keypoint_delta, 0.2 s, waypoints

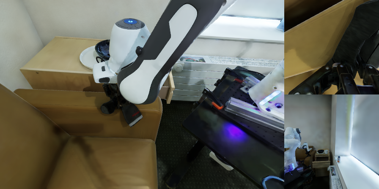R -82 456 373, -18 98 8, 86 19 -48, 25. Camera 484, 4 72 69, 100 -6 0

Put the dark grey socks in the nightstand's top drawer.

R504495507521504493478495517
